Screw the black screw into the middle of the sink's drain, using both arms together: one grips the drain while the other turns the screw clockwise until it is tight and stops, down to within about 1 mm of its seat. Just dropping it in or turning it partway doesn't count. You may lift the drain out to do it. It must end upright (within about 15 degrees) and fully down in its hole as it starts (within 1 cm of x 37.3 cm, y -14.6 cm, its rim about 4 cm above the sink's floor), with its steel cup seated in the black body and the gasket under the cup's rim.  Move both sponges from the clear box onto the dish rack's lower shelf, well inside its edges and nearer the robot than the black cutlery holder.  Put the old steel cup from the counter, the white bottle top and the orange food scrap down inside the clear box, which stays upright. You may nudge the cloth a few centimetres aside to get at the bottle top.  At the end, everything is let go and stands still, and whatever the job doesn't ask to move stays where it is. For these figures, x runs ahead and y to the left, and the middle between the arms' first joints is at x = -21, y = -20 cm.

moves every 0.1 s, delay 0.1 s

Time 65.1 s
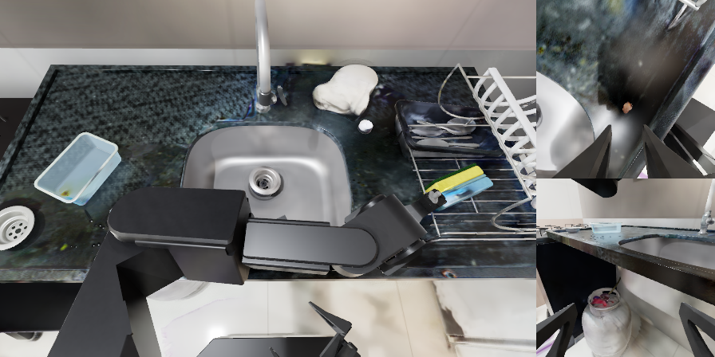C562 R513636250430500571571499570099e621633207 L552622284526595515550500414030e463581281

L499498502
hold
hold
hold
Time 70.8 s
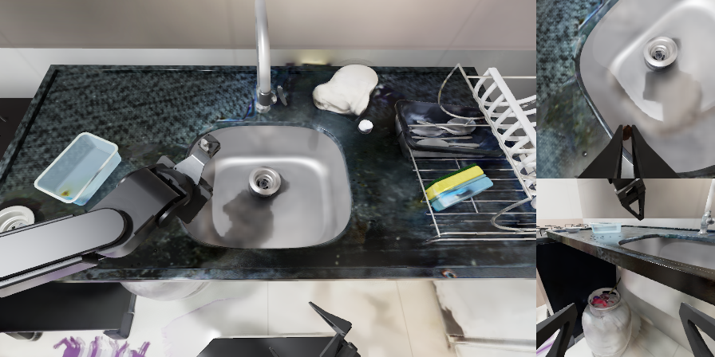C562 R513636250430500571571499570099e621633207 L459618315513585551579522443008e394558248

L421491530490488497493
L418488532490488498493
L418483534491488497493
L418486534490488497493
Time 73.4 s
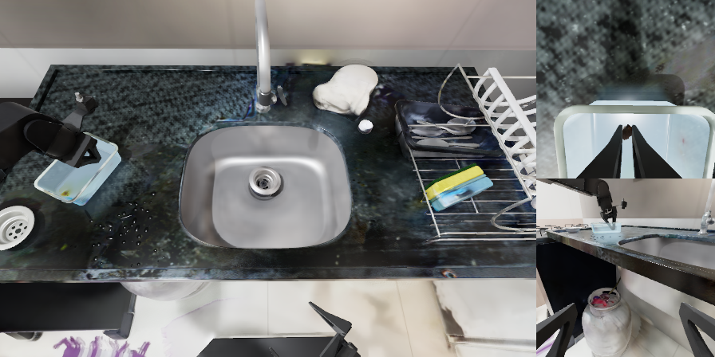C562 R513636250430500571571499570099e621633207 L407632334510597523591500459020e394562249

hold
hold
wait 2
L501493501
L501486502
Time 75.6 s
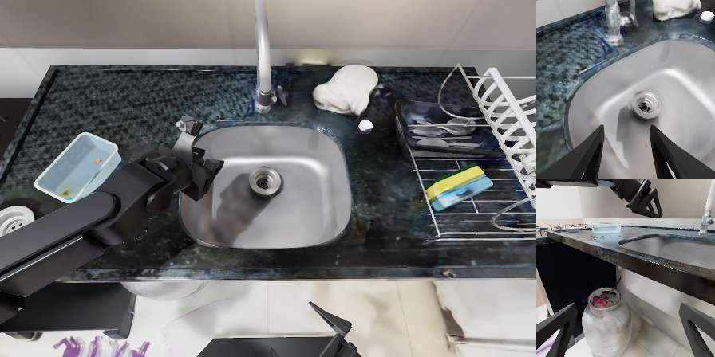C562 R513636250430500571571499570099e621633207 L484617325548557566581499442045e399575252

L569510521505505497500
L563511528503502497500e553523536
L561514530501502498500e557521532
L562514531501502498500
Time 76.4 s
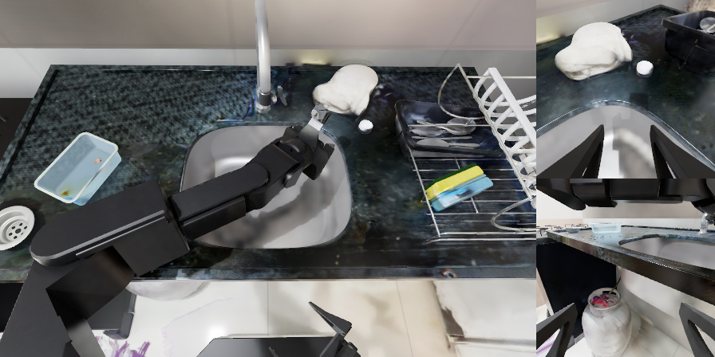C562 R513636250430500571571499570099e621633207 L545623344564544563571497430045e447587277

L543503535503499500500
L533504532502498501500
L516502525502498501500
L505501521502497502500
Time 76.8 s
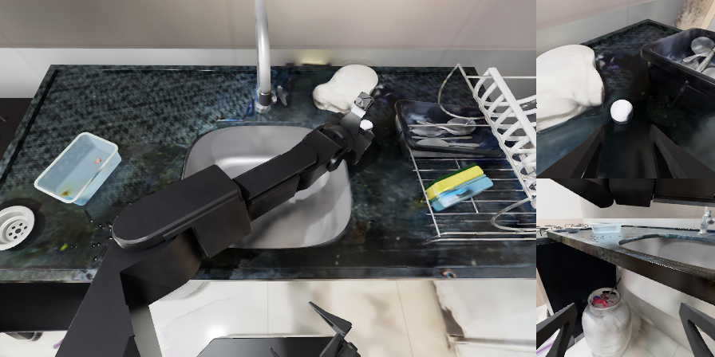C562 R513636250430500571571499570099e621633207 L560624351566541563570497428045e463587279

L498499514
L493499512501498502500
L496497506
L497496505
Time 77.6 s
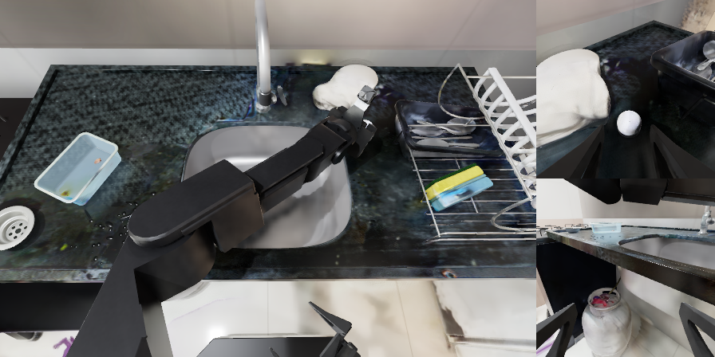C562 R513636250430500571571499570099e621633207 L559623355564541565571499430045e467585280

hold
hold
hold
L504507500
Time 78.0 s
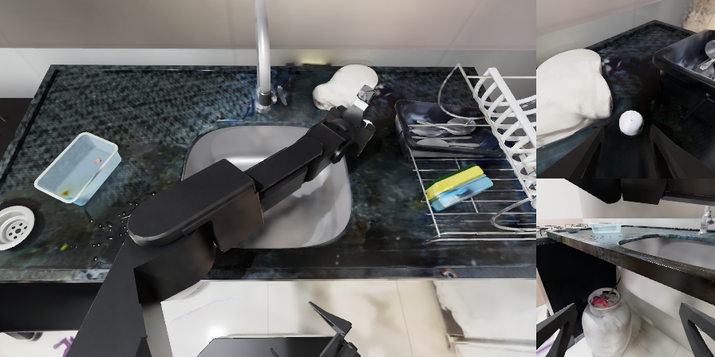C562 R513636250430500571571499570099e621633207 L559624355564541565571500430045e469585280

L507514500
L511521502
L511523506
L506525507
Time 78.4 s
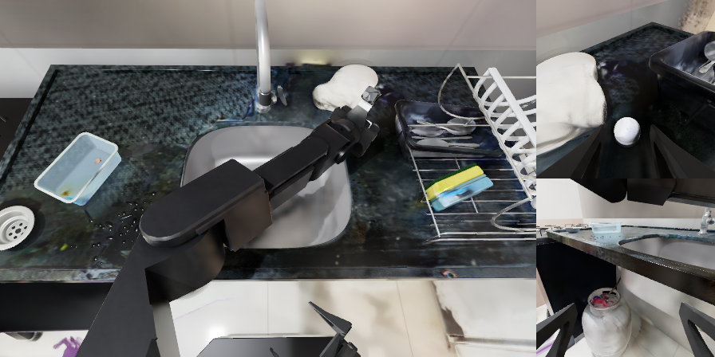C562 R513636250430500571571499570099e621633207 L564626357566539564570500429045e473585279

L501523507498498501500
L498517505
L498513503
L499510499
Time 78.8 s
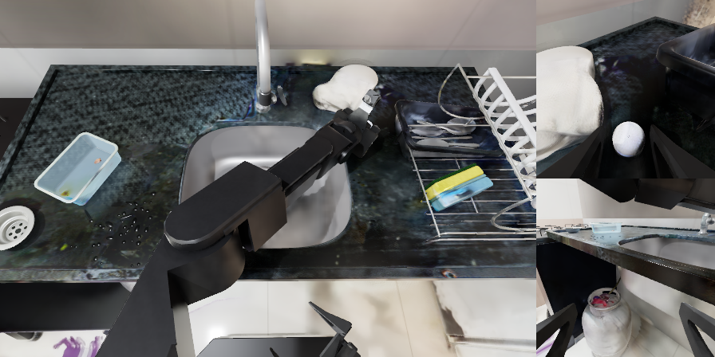C562 R513636250430500571571499570099e621633207 L564630359565540565571500430045e479585278

L500509497
L500509497
L500509496
L500509496499500501460
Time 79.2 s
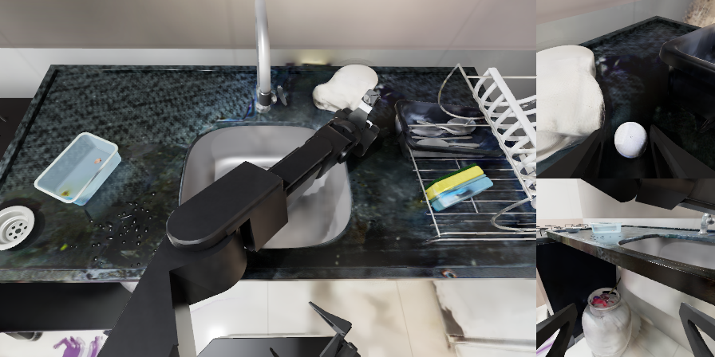C562 R513636250430500571571499570099e621633207 L564631359564540565571500430038e480586278

L500506497499500501460
L501501498500500500470
L501501499500500500471
L500502499500500500471
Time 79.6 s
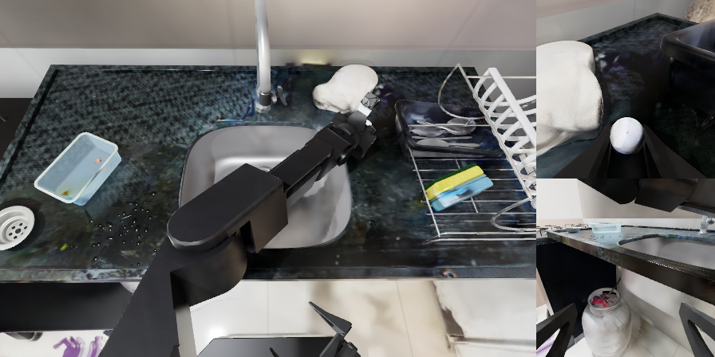C562 R513636250430500571571499570099e621633207 L564632359564540565571500430030e480586278

hold
L501501499
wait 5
L498492498
L495484497
L489467491
L478453492
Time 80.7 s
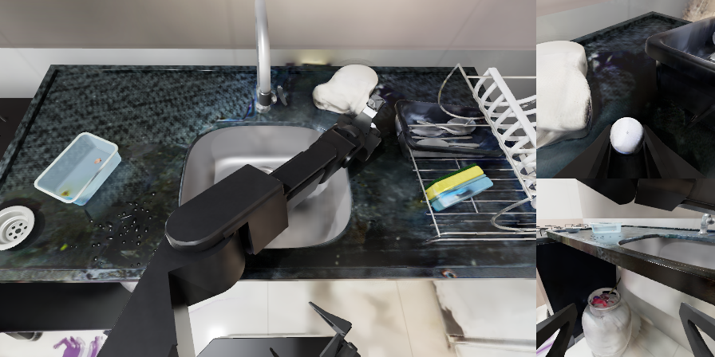C562 R513636250430500571571499570099e621633207 L563629354563544564571500430030e471586279

L458456487502497503490
L448456482504494506490
L442467475505494508490
L439477474503494510490
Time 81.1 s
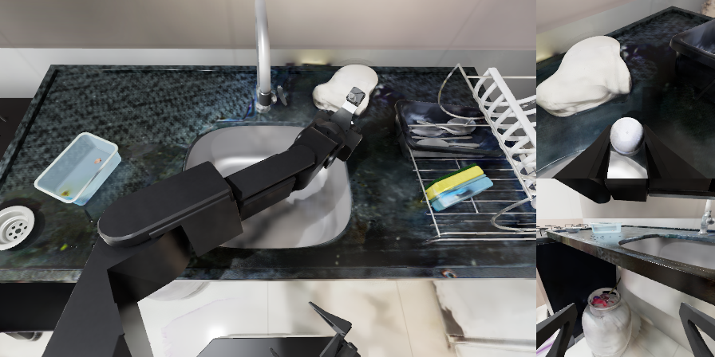C562 R513636250430500571571499570099e621633207 L542621350550549572579508440030e453583279

L438484473502494511490
L436482476504493511490e447486489
L434483477503493511490e449485486
L434487476500493510490
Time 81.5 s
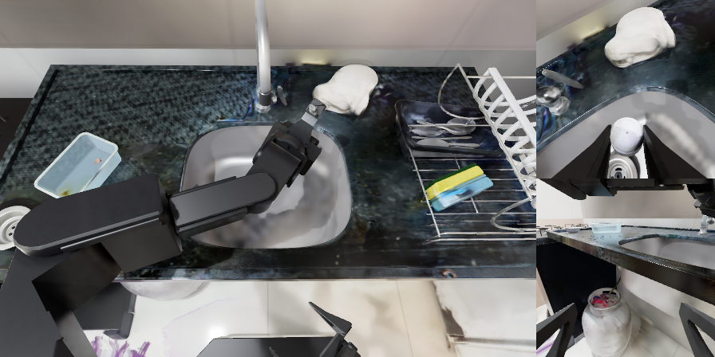C562 R513636250430500571571499570099e621633207 L516619340531556577584522450030e433579275

L432487479500494510490
L432484483499494509490
L429485485497493507490
L429486485495494506490
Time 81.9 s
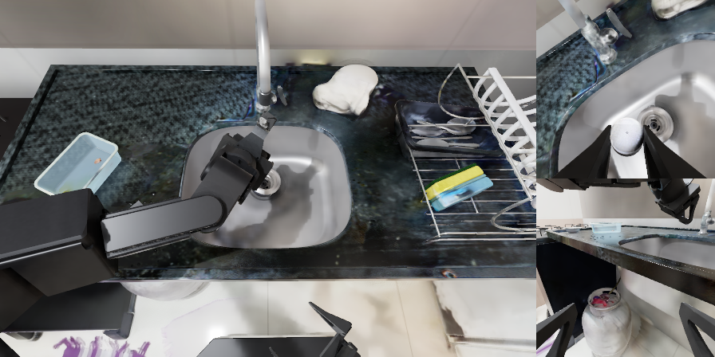C562 R513636250430500571571499570099e621633207 L485619331513565575585532457030e412572264

L427486487493494504490
L426484489492494503490e451482458
L424484493491495501490e454483453
L423483496490494497490
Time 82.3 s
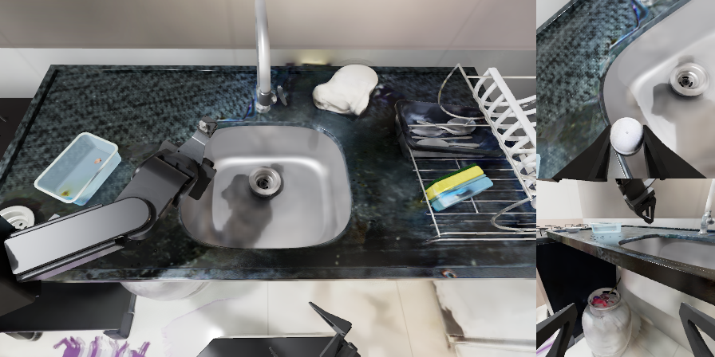C562 R513636250430500571571499570099e621633207 L459620323509579561584527454030e395565250

L418485498488493498490
L416480503488492498490
L415479505489492497490
L415482503488492497490
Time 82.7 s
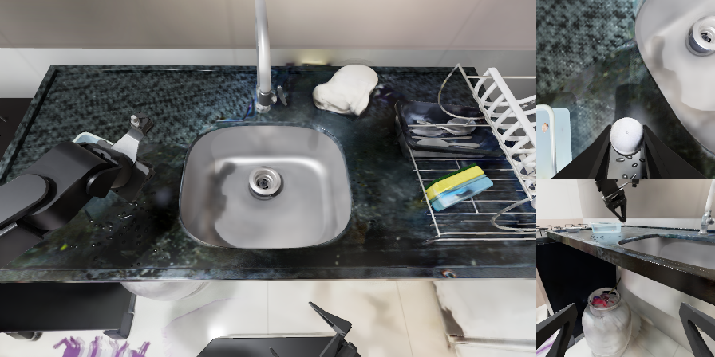C562 R513636250430500571571499570099e621633207 L431620318510591540586512450030e385560236

L412485502487491497490
L413484503488490497490
L432498506492491498490
L451513507496492499490
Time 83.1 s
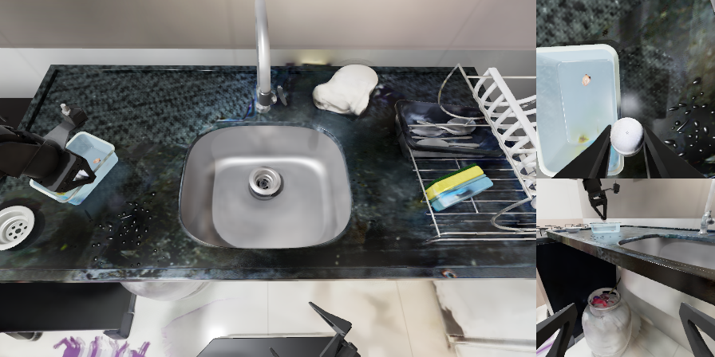C562 R513636250430500571571499570099e621633207 L407619318511596524589502454030e383558232

L476522505498495499490
L487530502498496500490
L497535498497499500490
L500521502
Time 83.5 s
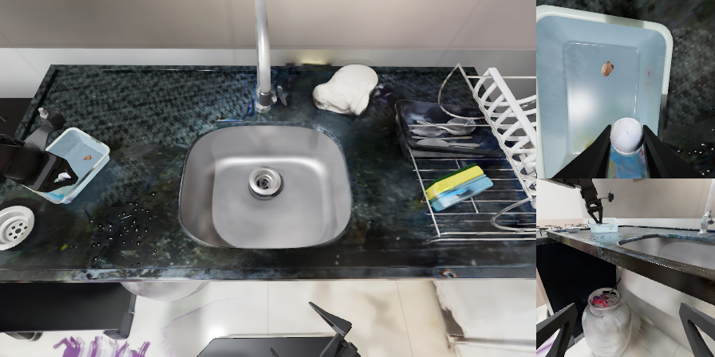C562 R513636250430500571571499570099e621633207 L401630318511597522591499458030e383559233

L498506505
L498505503
L498505501
L498505500
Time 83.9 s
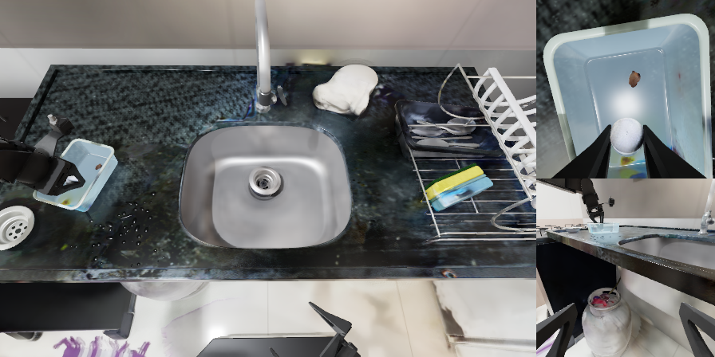C562 R513636250430500571571499570099e621633207 L401630320512596525591500458030e384561234

L498505499
L498505499
L498505499
L498504499
L498504499
L498504499
L499504499
L499504499
L499504499
L499504499
L499504499
L499504500
L500504501
L500503504
L501502506
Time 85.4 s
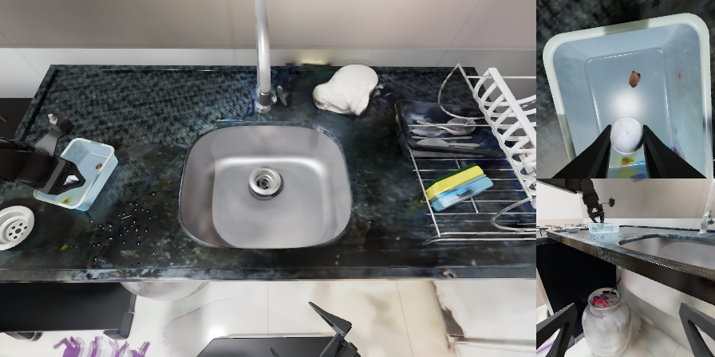C562 R513636250430500571571499570099e621633207 L401630320512596525591500458030e384561235

L502502507
L503501508
L503496506
L503491505
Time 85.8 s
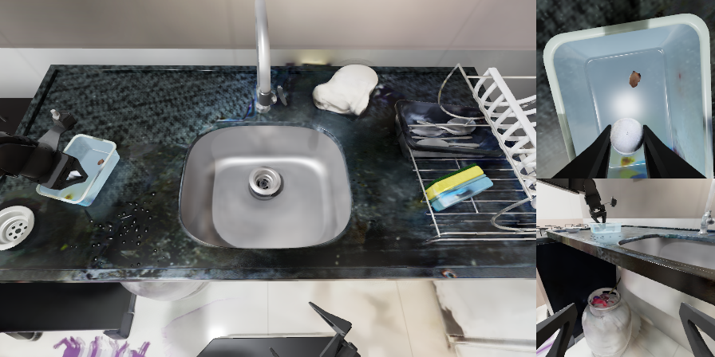C562 R513636250430500571571499570099e621633207 L402630323511596524591500458030e385561237

L502492498
L501493493
L500495490
L501498488
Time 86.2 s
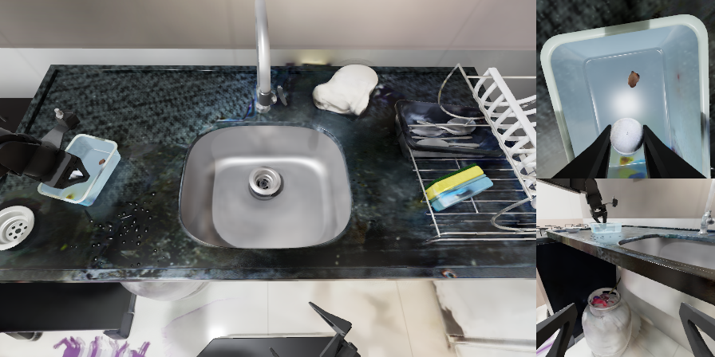C562 R513636250430500571571499570099e621633207 L404630322511597523591500458030e385561237

L498498490
L498498492
L499498495
L498498496
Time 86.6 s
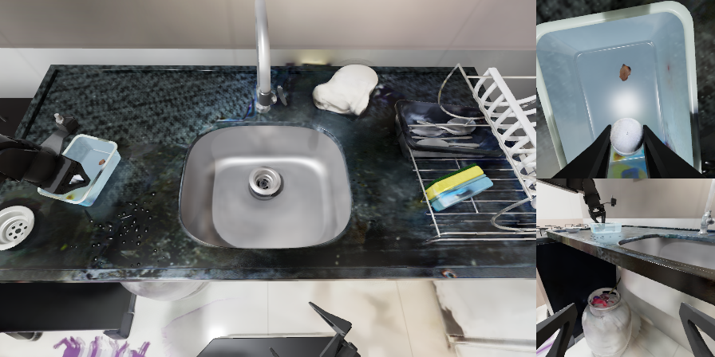C562 R513636250430500571571499570099e621633207 L404630320512596524591500458030e384561235

L498498497
L498498497
L497498498
L498498499
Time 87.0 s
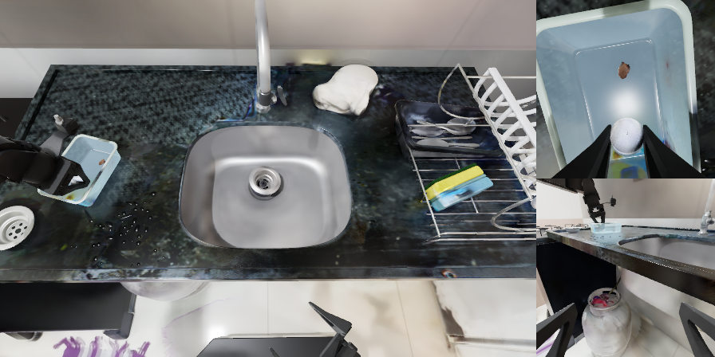C562 R513636250430500571571499570099e621633207 L403630319512596524591500458030e384561234

L499498500
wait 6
L500500500500500500514
L500500500500500500511
L500500500500500500510
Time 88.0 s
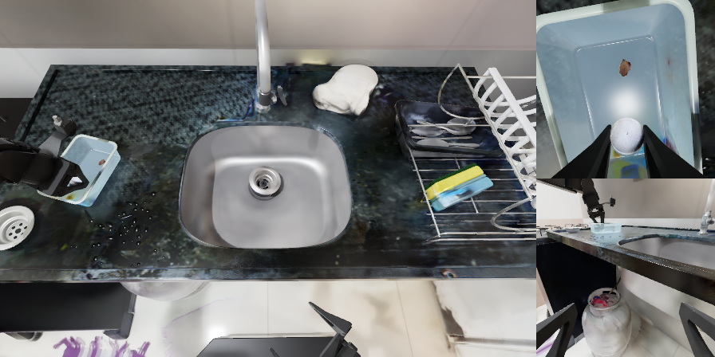C562 R513636250430500571571499570099e621633207 L403631319511597524591500458038e384561234

L500498501
hold
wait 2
L501492502
L501486503
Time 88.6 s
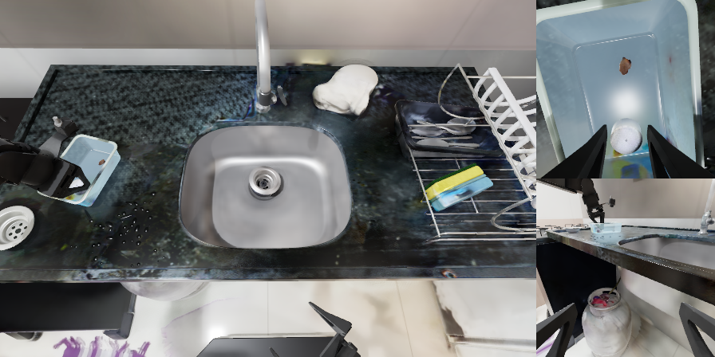C562 R513636250430500571571499570099e621633207 L403631318511597522591500458039e384560234

L501474504
L501464506
L500452500503501501492
L498445492504503502492
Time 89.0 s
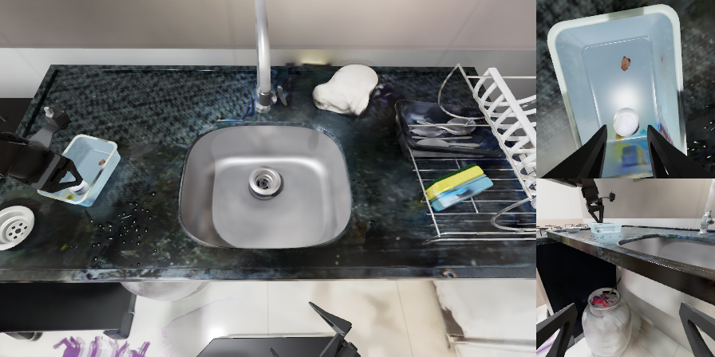C562 R513636250430500571571499570099e621633207 L402618317509597521590501457034e382557228

L487464477510514510495
L477488466514523517500
L474506453512524519500
L475511453512524521500
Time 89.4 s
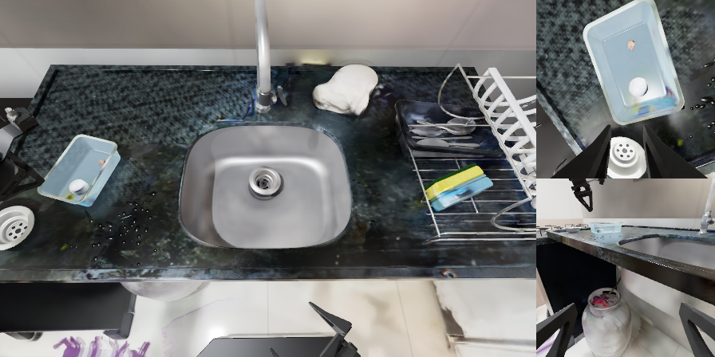C562 R513636250430500571571499570099e621633207 L392610307494592539573530439031e377553214

L480513451510525520500
L481512452510525519500
L481513454509524518500
L481518454508523518500
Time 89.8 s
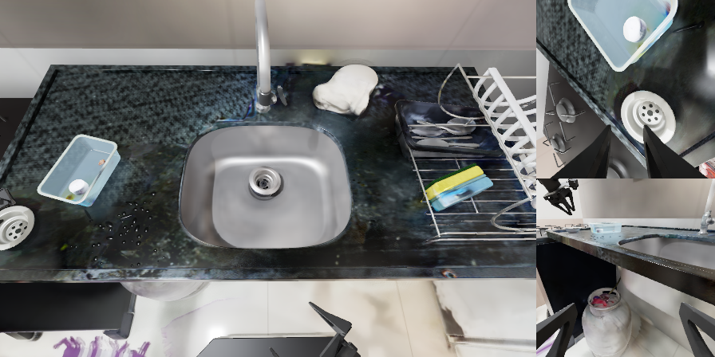C562 R513636250430500571571499570099e621633207 L379613288484577562527564428031e374551191

L492528470504513510500
L502536484499503501500
L507530498497503500500
L507521501497503500500
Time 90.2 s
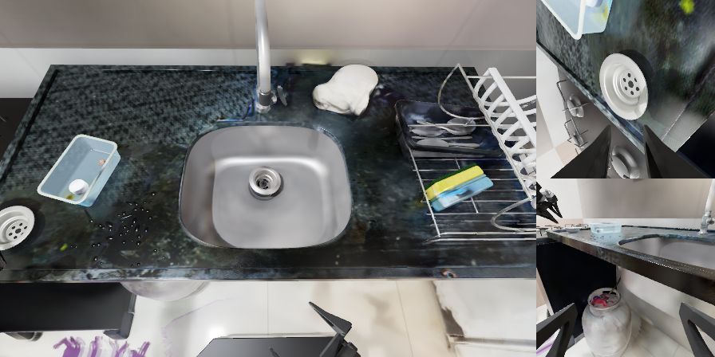C562 R513636250430500571571499570099e621633207 L377623281483575564519566427031e375550182

L503510503
L502508501
L502505502
L503505502
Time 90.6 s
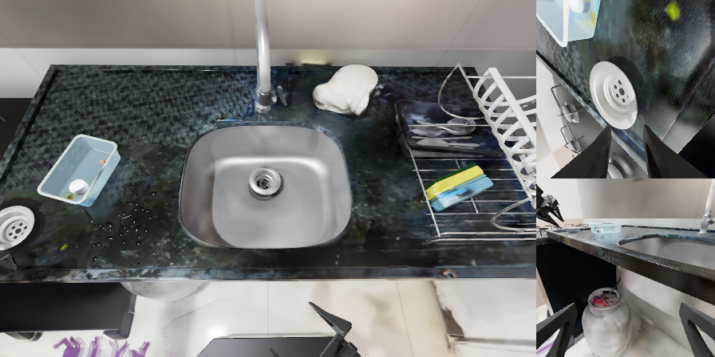C562 R513636250430500571571499570099e621633207 L377624281484575564519566427031e374550184

L503505502
L503505502
L501503501
hold
hold
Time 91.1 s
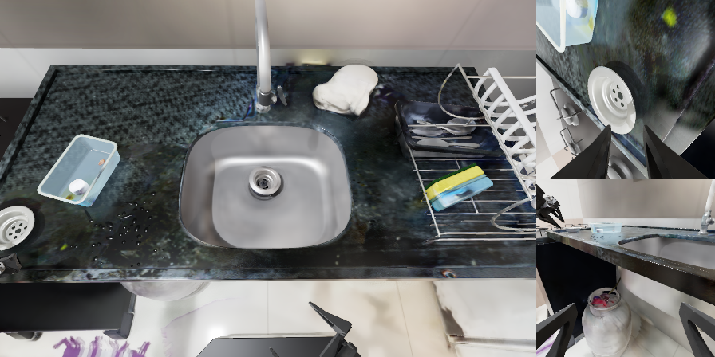C562 R513636250430500571571499570099e621633207 L378625282485576564518565427031e374550186

hold
L502504502
L504508504
L504513507
L501514509
L498512509
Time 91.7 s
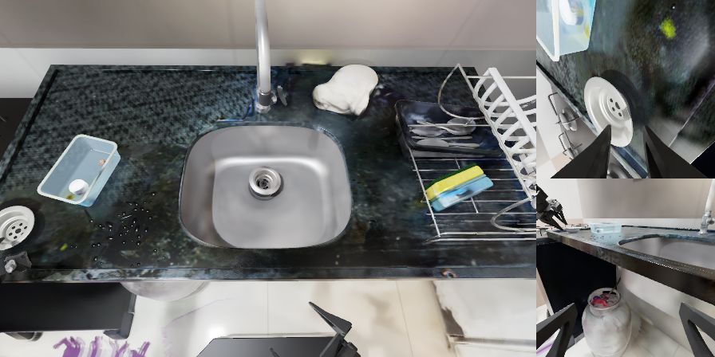C562 R513636250430500571571499570099e621633207 L380630285486576564518565426031e374551190

L497510507
L496506504
L496504502
L498501502
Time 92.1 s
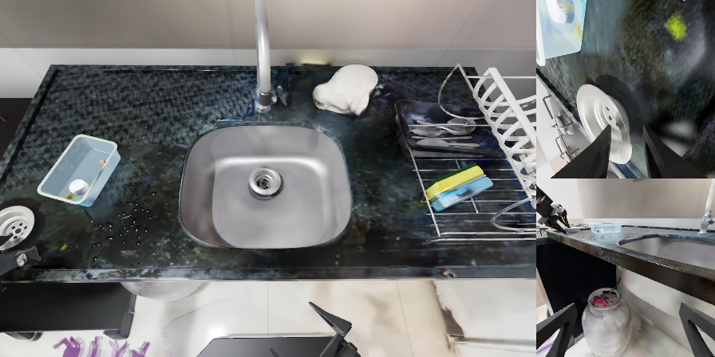C562 R513636250430500571571499570099e621633207 L380632286485576564518565426031e374552193

L498501501
hold
hold
L499501500500500500469
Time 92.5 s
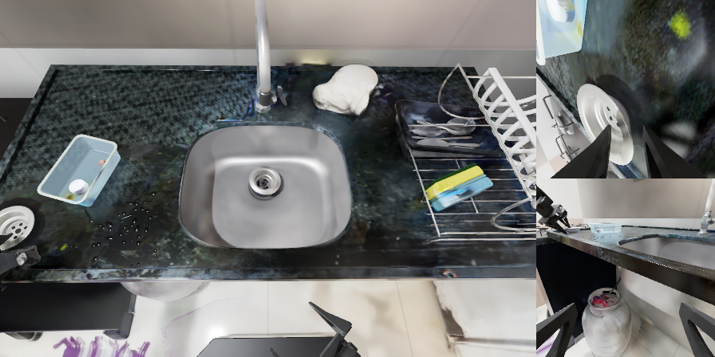C562 R513636250430500571571499570099e621633207 L379632287485576564518565426031e374552193

L499501500500500500469
L499500500500499500484
L499500500500499500487
L501500500500500500487
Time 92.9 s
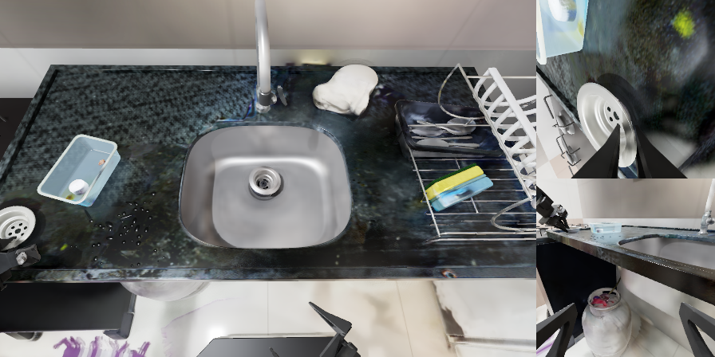C562 R513636250430500571571499570099e621633207 L379632287485575564518566427014e374552193

L500500500500500500487
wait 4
L500491500
L501482501
L501464502
L501449504
L507436517504504495490
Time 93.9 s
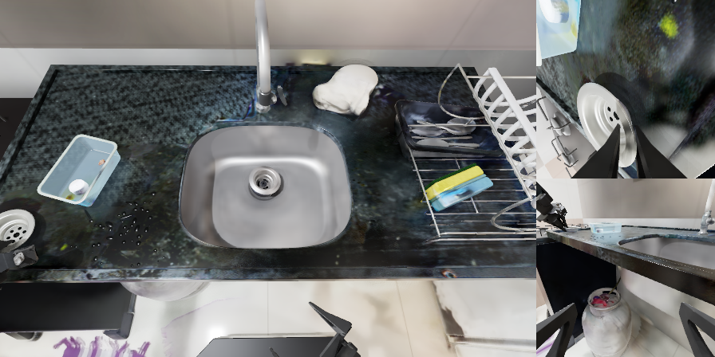C562 R513636250430500571571499570099e621633207 L380626285485580559517561422014e374552193

L513435527502508491490
L522454546499513485490
L533472563497518479490
L538485567493520478490
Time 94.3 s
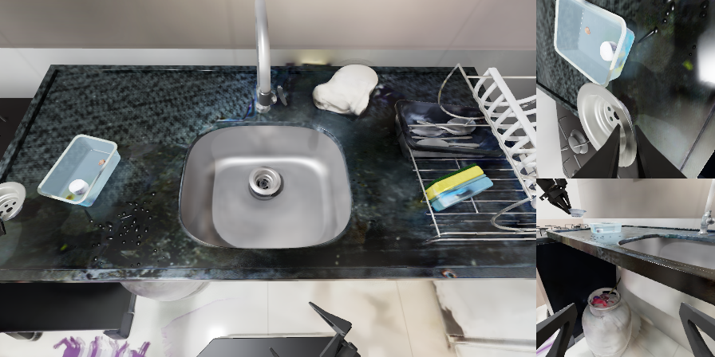C562 R513636250430500571571499570099e621633207 L393612297518584552512550414014e376552202

L532484565493518478490
L520496555495511482490
L514512543497507487490
L503527521498502495490
